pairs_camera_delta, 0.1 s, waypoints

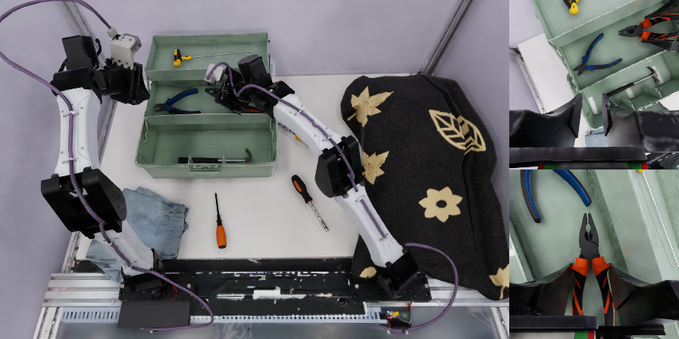R -77 -230 1047, -67 -19 72, 32 -95 4, 58. L -303 -207 895, 35 -30 88, 91 34 -25, 30. Camera 948, -4 -50 -86

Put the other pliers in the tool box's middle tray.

R: position x=-4 y=+2 z=-6 rotation rx=-0.1 ry=-0.2 rz=-0.8 grip=+10 | L: position x=+0 y=+0 z=+0 rotation rx=+0.3 ry=-0.1 rz=+0.0 grip=+1
